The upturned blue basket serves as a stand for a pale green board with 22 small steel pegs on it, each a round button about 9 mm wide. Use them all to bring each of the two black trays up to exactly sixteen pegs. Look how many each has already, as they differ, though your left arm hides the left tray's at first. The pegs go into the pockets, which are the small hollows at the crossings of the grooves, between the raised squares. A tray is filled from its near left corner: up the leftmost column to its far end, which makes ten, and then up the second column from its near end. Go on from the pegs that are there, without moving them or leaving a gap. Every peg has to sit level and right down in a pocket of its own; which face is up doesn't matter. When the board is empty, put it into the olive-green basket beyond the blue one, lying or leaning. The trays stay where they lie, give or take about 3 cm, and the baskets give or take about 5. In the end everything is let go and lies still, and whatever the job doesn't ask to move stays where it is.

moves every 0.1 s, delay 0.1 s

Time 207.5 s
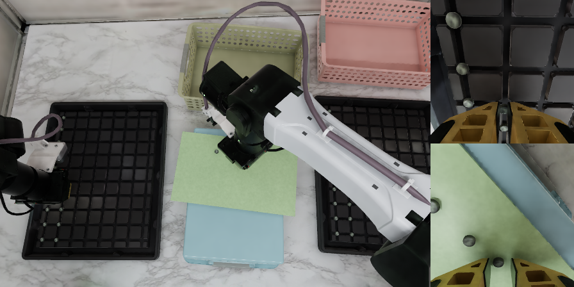C571 R515652295501600499574500567018 L413668278499600500600501500007

hold
hold
hold
R500500499500501500495 L500499500500500500514
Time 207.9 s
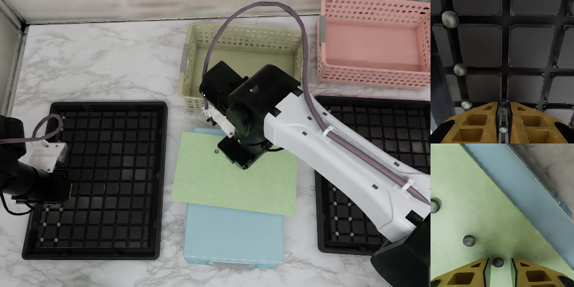C571 R515652295501600499574500567018 L413669277500600500600500500007

R500500498500501500495 L500499500500500500511
R500500498500501500493 L500499500500500501506
R500500498499501500494
R500500499499501500495
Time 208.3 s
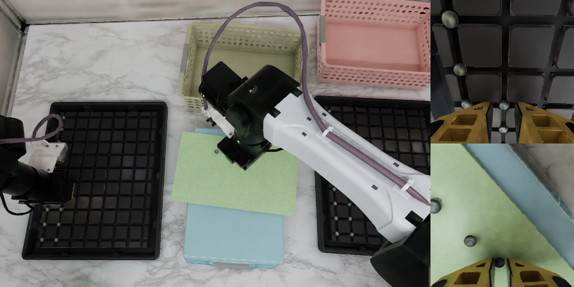C571 R515652295501600499573500568008 L413669277500600500600500500018

R501500500499501500495
R501500500500501501495
R500500501500501501495
R500500501500501501506
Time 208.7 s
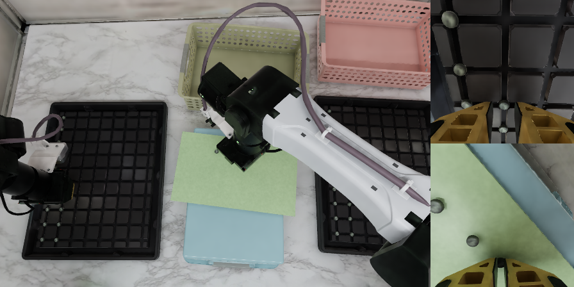C571 R514652295501600499573500568007 L413669277500600500600500500018

R501501500
hold
hold
R501496499 L502486500500502500500
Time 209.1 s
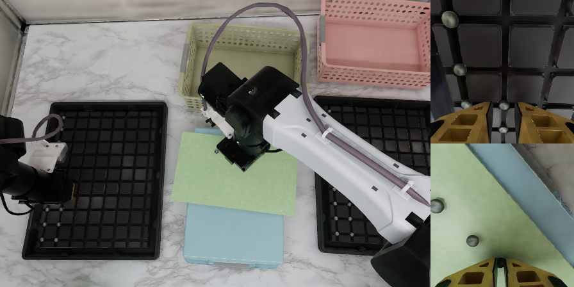C571 R514652295501600499573500568007 L413669277500600500600500500018

R501491499 L505473501500505500500
R508479500499504500500 L520456505500509500500
R514466501500508500500 L535441509501513500500
R524464500500511500500 L544445507500513500500
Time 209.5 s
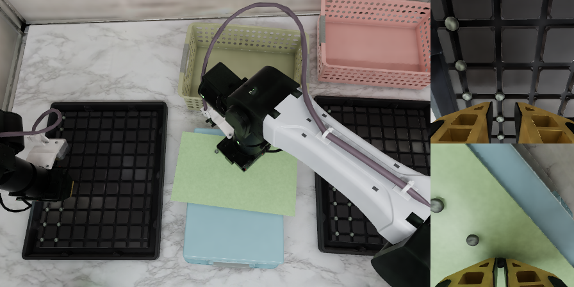C571 R515651295501600499574500567007 L417660281499600502600501492018

R534466500500513501500 L544457500498510500500
R541469497500513501500 L541469494495506500500
R535470495501510501500 L530477493495503500500
R533472495502509502500 L530478497497503500500
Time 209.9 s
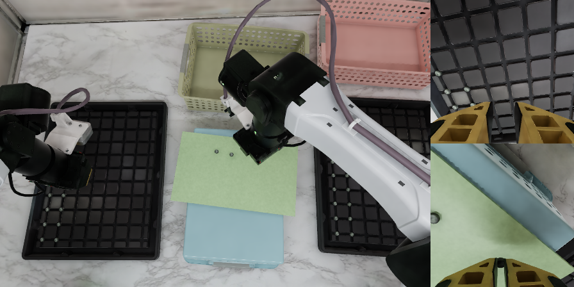C571 R525647296502600497582500557007 L431650284500600502598501479018

R534477495502509502500 L532481499497503500500
R538480495502511501500 L540481502497505500500
R530479500503510502500 L532485501497503500500
R528480503505510503500 L531489502496503501500
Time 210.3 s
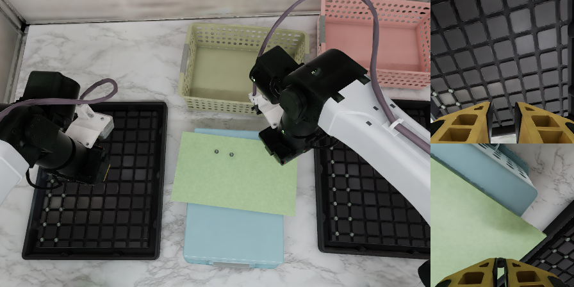C571 R537645295503600495588499548007 L443644286500600504596501471018

R529483502505509503500 L533491501496503501500
R534485500504510503500 L541490504496505501500
R528483503505509503500 L533492502497503501500
R527485504506509503500 L532493502497503501500
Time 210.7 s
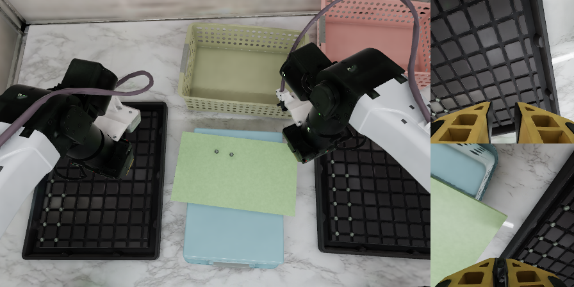C571 R547646295503600494592499539007 L454642289501600503594501465018

R528488503506509503500 L533495502497503501500
R533491502505510503500 L541494505497505501500
R527489504505509503500 L533496504497504501500
R525492505506508503500 L532497503497504501500
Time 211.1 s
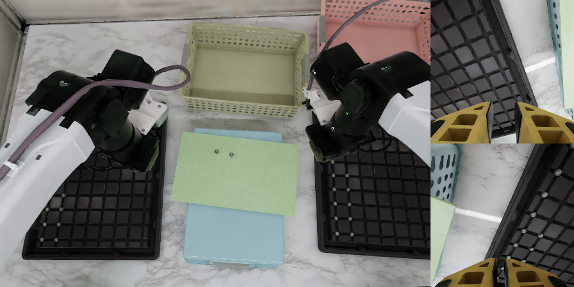C571 R557647295503600494596499529007 L466640291501600503591500458018

R524497504506508502500 L533498503496504501500
R527502503506509502500 L540499505497506501500
R522498505506508502500 L533500503497505501500
R518502507507508502500 L532503502496504502500
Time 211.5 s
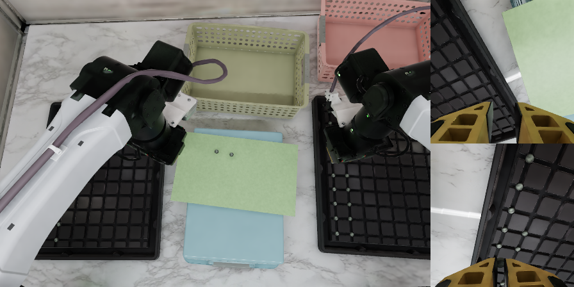C571 R566652294502600493598499519007 L478640294501600504588500452018

R514507508507508502500 L533504503496504502500
R515513507507509502500 L538506506497505502500
R513509508507509502500 L532507502497505502500
R509506511507509502500 L525509499496505502500
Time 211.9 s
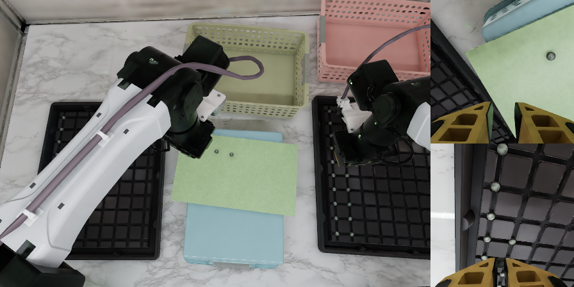C571 R571660293502600493599499512007 L490641298502600503584500446018

R505504512508509502500 L519510498496504502500
R503504511507509501500 L517511498497504502500
R503504509505508501500 L516512497497505502500
R503501509505507501500 L514510497497505502500
